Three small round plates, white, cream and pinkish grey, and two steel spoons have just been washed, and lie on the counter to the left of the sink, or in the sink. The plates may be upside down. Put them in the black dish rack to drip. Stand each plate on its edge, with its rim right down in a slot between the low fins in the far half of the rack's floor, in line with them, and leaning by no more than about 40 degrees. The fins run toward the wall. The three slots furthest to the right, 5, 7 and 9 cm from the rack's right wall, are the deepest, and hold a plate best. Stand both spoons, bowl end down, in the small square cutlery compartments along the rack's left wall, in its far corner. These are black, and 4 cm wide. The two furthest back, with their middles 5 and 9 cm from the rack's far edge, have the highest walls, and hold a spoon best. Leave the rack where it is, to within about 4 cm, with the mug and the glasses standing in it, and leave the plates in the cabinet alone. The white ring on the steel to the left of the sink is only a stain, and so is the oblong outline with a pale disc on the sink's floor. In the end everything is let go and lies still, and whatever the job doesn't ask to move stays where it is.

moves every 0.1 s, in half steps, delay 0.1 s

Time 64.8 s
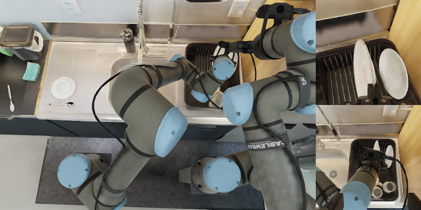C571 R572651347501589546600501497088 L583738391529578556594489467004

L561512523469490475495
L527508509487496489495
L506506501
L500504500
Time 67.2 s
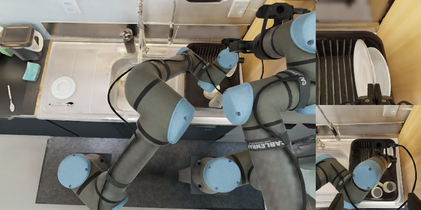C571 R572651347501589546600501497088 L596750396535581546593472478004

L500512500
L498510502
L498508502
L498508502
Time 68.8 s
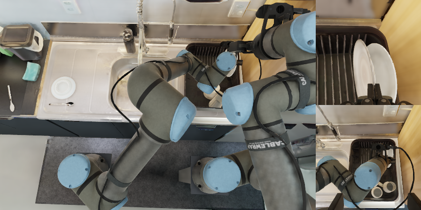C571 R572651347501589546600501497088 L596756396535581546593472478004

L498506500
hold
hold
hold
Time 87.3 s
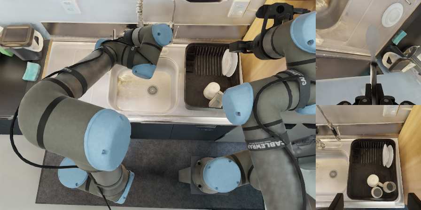C571 R572651347501589546600501497088 L458704393434565538427457447009

L635444480529522487490
L559474489511510493490
L514492498
hold
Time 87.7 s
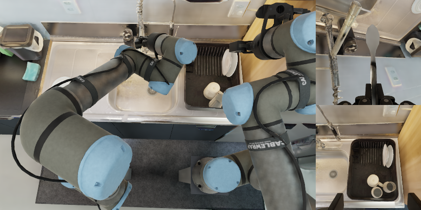C571 R572651347501589546600501497088 L480696391445562557418472451009

hold
hold
L516506512502502498490
L553522542503506492490
L608552580506514485490
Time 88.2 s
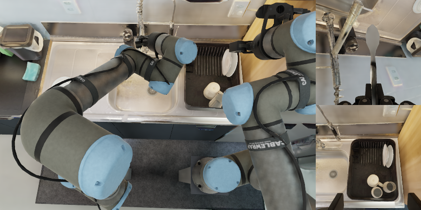C571 R572651347501589546600501497088 L482696392447562557417473451009

L658582608509520477490
L693608618511524473490
L709626615511526471490
L707636597511528473490
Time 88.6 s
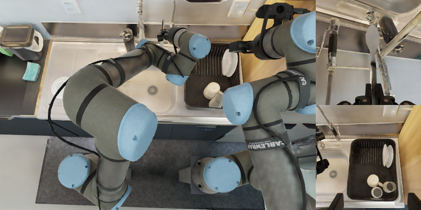C571 R572651347501589546600501497088 L511711412464565567408489461009

L684632573509526475490
L647612549508520479490
L594576527505514487490
L541536509502506496490
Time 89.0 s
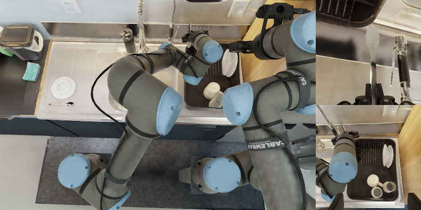C571 R572651347501589546600501497088 L543732425485565575403506475009

L510512501
hold
hold
hold
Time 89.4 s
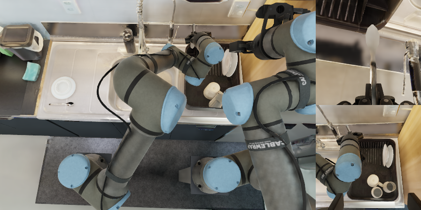C571 R572651347501589546600501497088 L546735425486564575403507477009

hold
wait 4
L500512498
L500524498
L500532496
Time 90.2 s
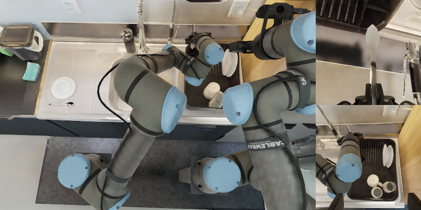C571 R572651347501589546600501497088 L546736425487564575403507477009

L500534496
L500528496
L500528498
L500530498
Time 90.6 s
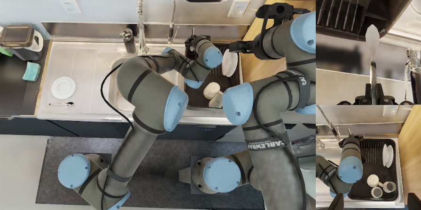C571 R572651347501589546600501497088 L546742425487564575403507477009

L500532498
L500528498
L500524498
L500524500
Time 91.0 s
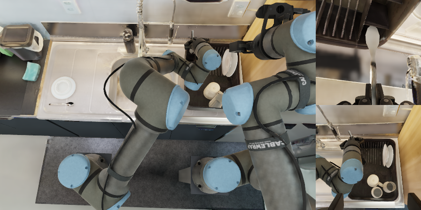C571 R572651347501589546600501497088 L546746425486564575403507477009

L500522500
L500520500
L500514500
L500512500
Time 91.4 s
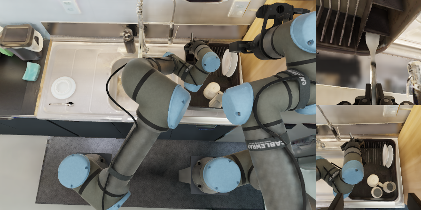C571 R572651347501589546600501497088 L546751424486564575403507477009

L500512500
L500514498
L500512500
L500510500
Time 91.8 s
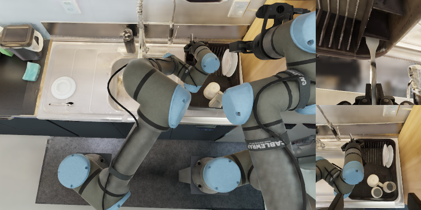C571 R572651347501589546600501497088 L546753424486564575403507477009

L500510500
L500508500
L500508500
L500506500
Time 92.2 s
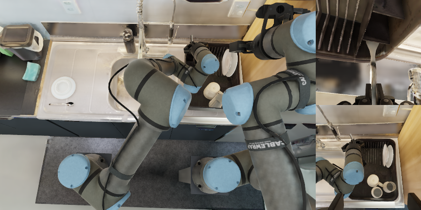C571 R572651347501589546600501497088 L546755424486564575403507477009

L500506500
L500506500
L500506500
L500506500
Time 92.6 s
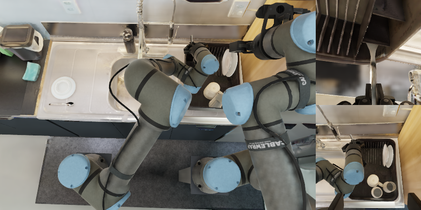C571 R572651347501589546600501497088 L546756424486564575403507477009

L500506500
L500506500
L500506500
L500504500
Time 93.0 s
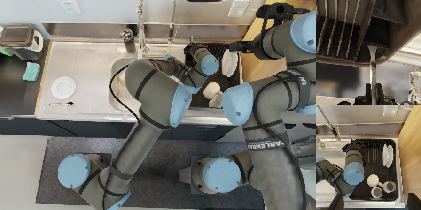C571 R572651347501589546600501497088 L546757424486564575403507477009

L500506498
L500506498
L500504500
hold
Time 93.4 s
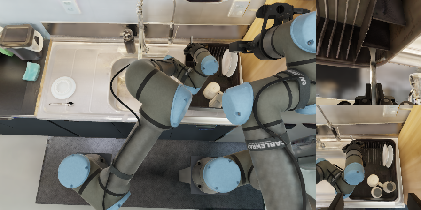C571 R572651347501589546600501497088 L546758424486564575403507477009

hold
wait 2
L500502500500500500514
L500502500500500500514
L500500500500500500514
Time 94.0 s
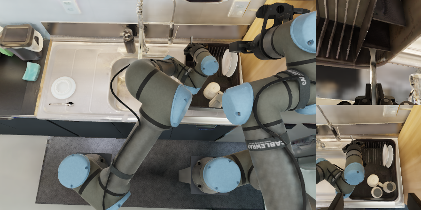C571 R572651347501589546600501497088 L546758424486564575403507477013

L500498500500500500507
hold
hold
hold
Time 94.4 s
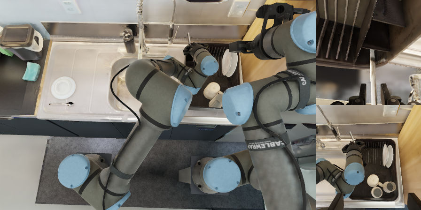C571 R572651347501589546600501497088 L546758424486565575403507477023

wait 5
L500498498
L501490492
L502480486
L504474481
L504472481
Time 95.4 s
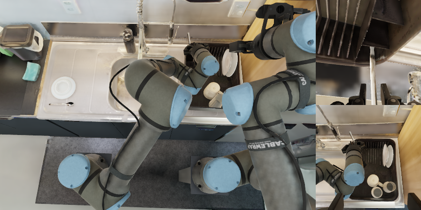C571 R572651347501589546600501497088 L546756423486564575403507477023

L504474481
L504474481
L504474481
L502480486
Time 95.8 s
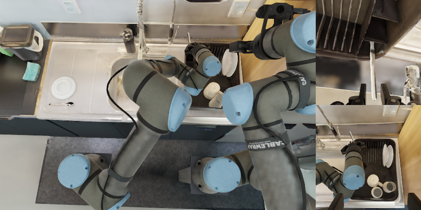C571 R572651347501589546600501497088 L547751420486564575403507477023

L501490492
hold
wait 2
L482492502498498500500
L428468504493496505500
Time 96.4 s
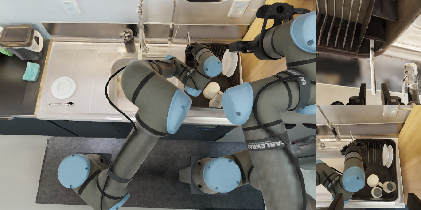C571 R572651347501589546600501497088 L547749418486565575403507477023

L355436503485490512500
L289412486478484517500
L250406459472480517500
L233414424468480516500
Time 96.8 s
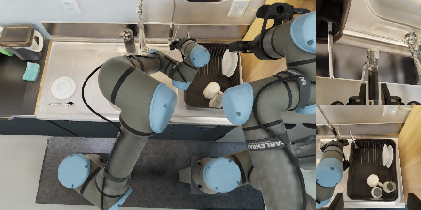C571 R572651347501589546600501497088 L519737416476571567405496470023

L244430395467482514500
L279450381471484511500
L330470389477486509500
L396486424484490504500
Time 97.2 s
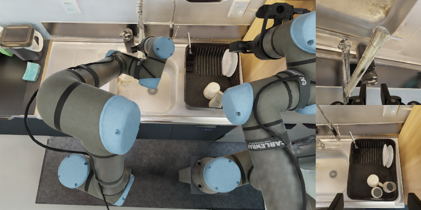C571 R572651347501589546600501497088 L474725398463579548410481461023

L456496465492496501500
L489500491
hold
hold
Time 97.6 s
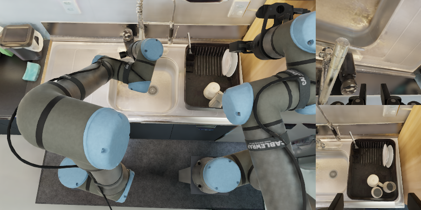C571 R572651347501589546600501497088 L465724390461581543411478460023

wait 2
L492504503500498500500
L471518509496494498500
L438536517489486495500
L402556522483480492500
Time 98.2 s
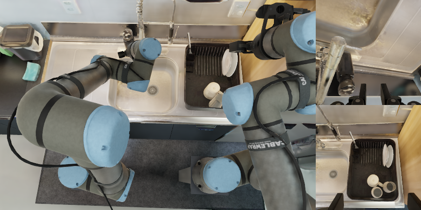C571 R572651347501589546600501497088 L462725391460582541412478458023

L374570523480472488500
L349584518478466482500
L328594508477460478500
L310600494477456475500
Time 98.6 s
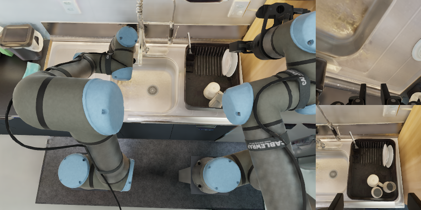C571 R572651347501589546600501497088 L438739395462590522419479445023

L302604477476454471500
L298602459478450466500
L302602441482446464500
L308598426486444463500
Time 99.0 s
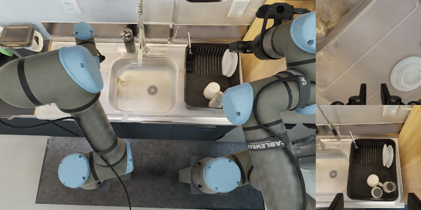C571 R572651347501589546600501497088 L401757390477597499436484425023

L321592414489444461500
L336584408493446461500
L356574404498446462500
L374566404500450466500
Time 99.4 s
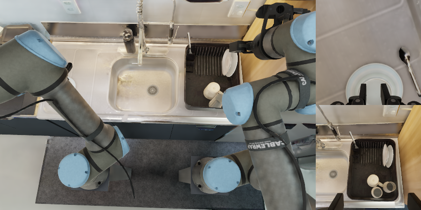C571 R572651347501589546600501497088 L369774374504599490463492407023

L393556408502454470500
L412546420505460473500
L432536433506466479500
L450526449504474483500
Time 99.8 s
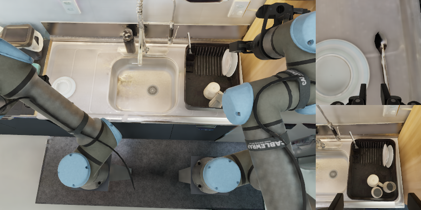C571 R572651347501589546600501497088 L350784357525597496490498400023

L470516467501484490500
L486508487500494496500
L498502498
hold
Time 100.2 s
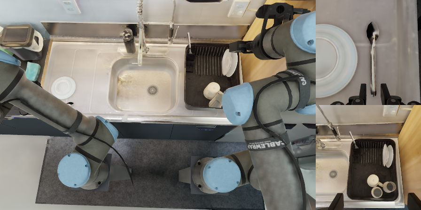C571 R572651347501589546600501497088 L345786352531595500500500400023

hold
hold
L506510499501500494514
L510518499501500490514
L514522498500500486514
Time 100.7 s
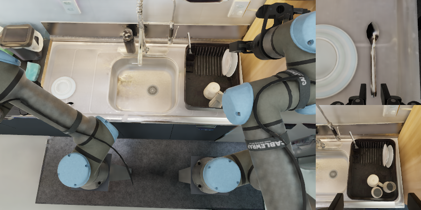C571 R572651347501589546600501497088 L345787352533594500500500400029

L510514499499500490500
L508512499499498492500
L508514499501498492500
L508516499501500490500
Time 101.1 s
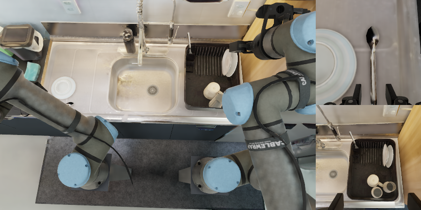C571 R572651347501589546600501497088 L347790352539592500500500400037

L508514499501500490500
L508512499499500492500
L508512499499500494500
L506512499499500494500
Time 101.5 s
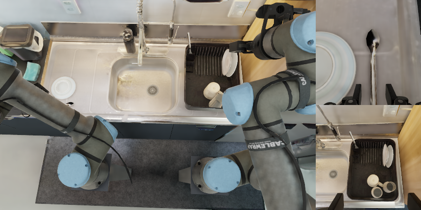C571 R572651347501589546600501497088 L349792352544590500500500400037

L506510499501500494500
L504508500
L504506500500500496500
L504506500500500496500
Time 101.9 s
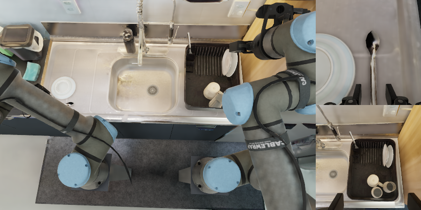C571 R572651347501589546600501497088 L350794352547588500500500400037

L504508500499500494500
L504508500
L502506500
L502504500500500498500
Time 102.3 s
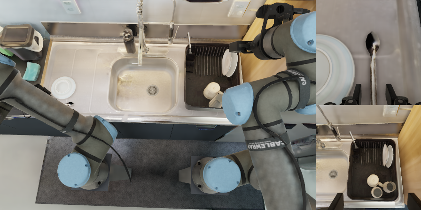C571 R572651347501589546600501497088 L351795352549587500500500400037

L504506500500500496500
L504506500
L504506500500500496500
L502506498
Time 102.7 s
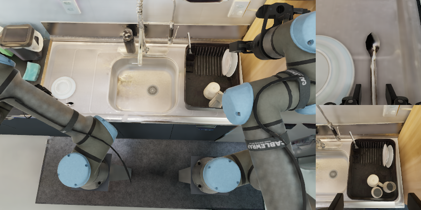C571 R572651347501589546600501497088 L351795352550586499500500400037

L502506498502498496500
L502506500
L504506500500500496500
L504506500
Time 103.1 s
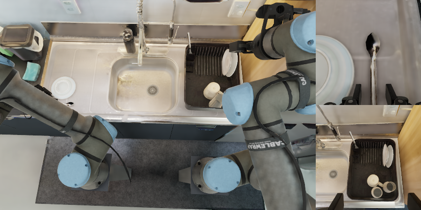C571 R572651347501589546600501497088 L352796352552585500500500400037

L502504500
hold
hold
hold
L500500500502500498462
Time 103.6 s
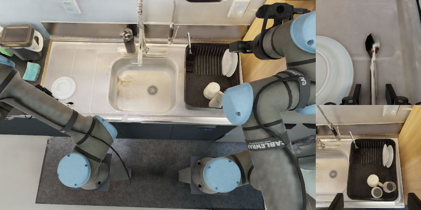C571 R572651347501589546600501497088 L352797351553585499500499400037

L500500500502500500462
L500500500500500500463
L500500498500498500478
L502500500500500500490
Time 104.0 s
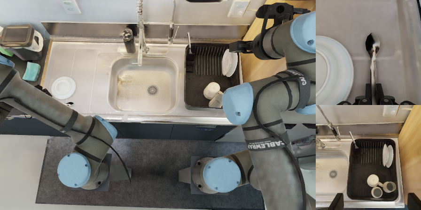C571 R572651347501589546600501497088 L352797351553585500500500400009

L500500500500500500490
L500500500500500500490
hold
hold
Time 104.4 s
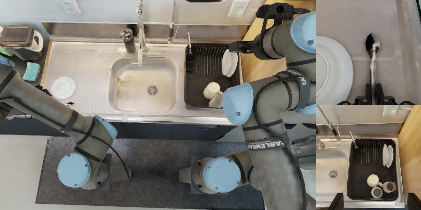C571 R572651347501589546600501497088 L352797351553585500500500400009

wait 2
L500492500
L500484500
L500474500
L500468500
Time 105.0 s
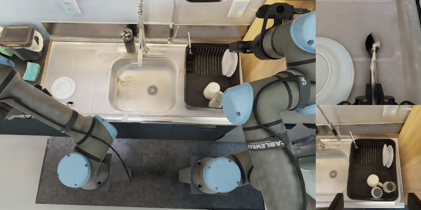C571 R572651347501589546600501497088 L352795352553585500500500400009

L500466500
L500466500
L500466500
L500466500
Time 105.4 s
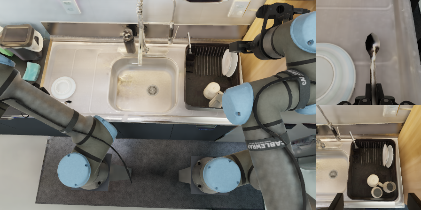C571 R572651347501589546600501497088 L352789352553585500500500400009

L500476500
L500488500
hold
hold
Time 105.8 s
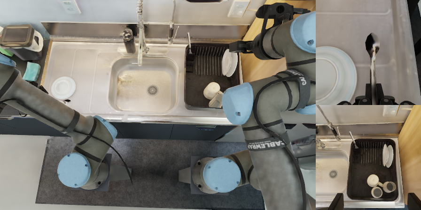C571 R572651347501589546600501497088 L352786352553585500500500400009

hold
L507494507500502502490
L528480529503510508490
L561456559506520515490
L599434585509532521490
L635414601513538527490
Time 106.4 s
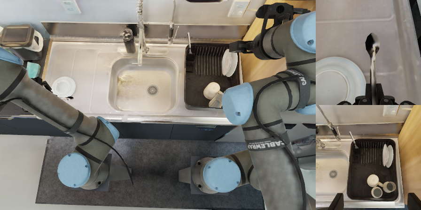C571 R572651347501589546600501497088 L359780358548588498492502400009

L669400605518546530490
L701388599524548533490
L727382584528552531490
L747378560532552529490
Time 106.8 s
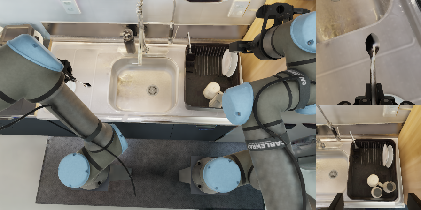C571 R572651347501589546600501497088 L391762377529596498463510408009

L753378531535554524490
L748384501537550522490
L731394475536546516490
L704408458533540510490
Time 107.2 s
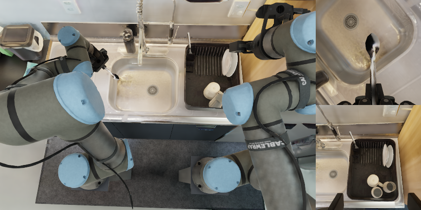C571 R572651347501589546600501497088 L437740381515598513433520429009

L667424450529536505491
L624442455521526504491
L575464469512516503491
L533486486506506501491
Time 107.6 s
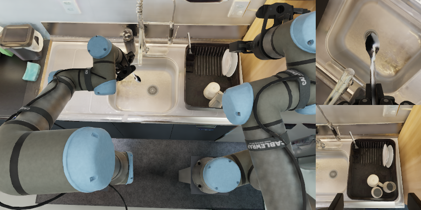C571 R572651347501589546600501497088 L466727373516595526419527448009

L508498497
hold
hold
hold
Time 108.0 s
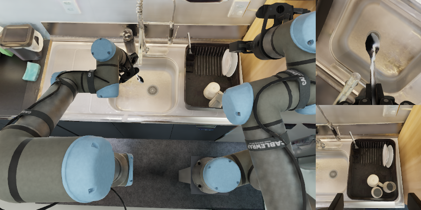C571 R572651347501589546600501497088 L468726372516595527418528450009

L520496520504504502491
L576490568515512504491
L659486622529522505491
L740492645539528504491
L788504621542530497491
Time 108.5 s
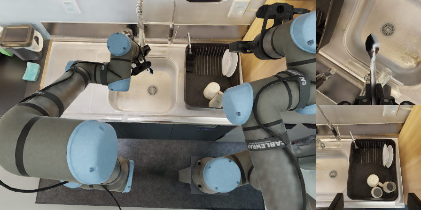C571 R572651347501589546600501497088 L487724387517591537413532461009

L691508564526520497491
L667514531520516496491
L621510516514510496491
L602510510512508497491
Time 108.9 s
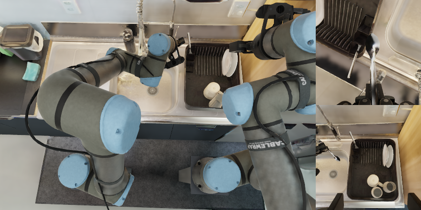C571 R572651347501589546600501497088 L525725400524583550410539479009

L522504501
hold
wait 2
L506508513505502505491
L524528548516508518491
